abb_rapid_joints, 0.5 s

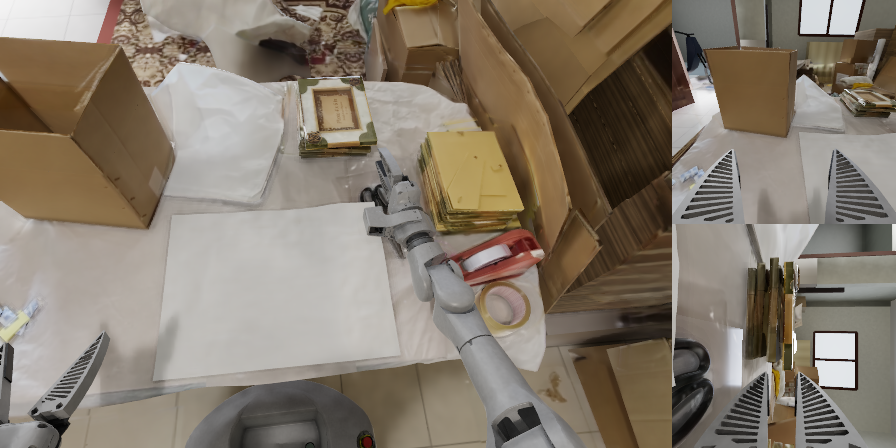R joints -36 -31 -27 -60 -53 2 -19, 743 -306 84, 99 12 -10, 10 1 99, 35. L joints 128 -4 -8 -162 -6 17 -5, 334 263 216, 92 1 -38, 2 -100 2, 119. Camera 192 -91 779, 48 -10 -87, -11 -99 6
T_ROB_R: MoveAbsJ [-36.0,-31.4,-27.2,-60.3,-52.9,2.1,-19.3], vmax, fine, tool0;
T_ROB_R: g_MoveTo 35.0;
T_ROB_L: MoveAbsJ [128.1,-4.1,-7.8,-162.4,-6.1,17.1,-5.0], vmax, fine, tool0;
T_ROB_L: g_MoveTo 118.6;

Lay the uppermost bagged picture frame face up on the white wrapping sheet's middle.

T_ROB_R: MoveAbsJ [-19.8,-26.1,-32.9,-33.9,-54.8,14.0,-26.7], vmax, fine, tool0;
T_ROB_R: g_MoveTo 36.2;
